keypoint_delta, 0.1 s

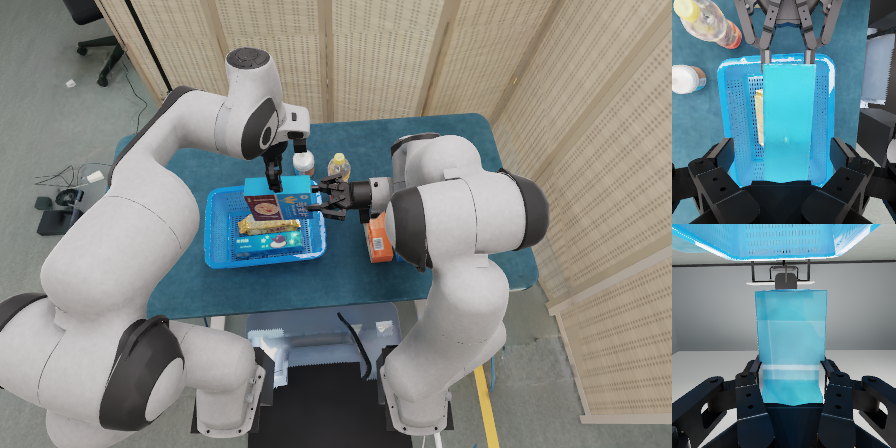R -65 851 524, -100 0 -7, 7 0 -100, 44. L -138 737 524, 1 100 2, 7 2 -100, 85. Camera 1100, 0 89 47, 100 0 0

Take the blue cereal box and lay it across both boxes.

R500501500502500479500500518 L496494495498498496496502496
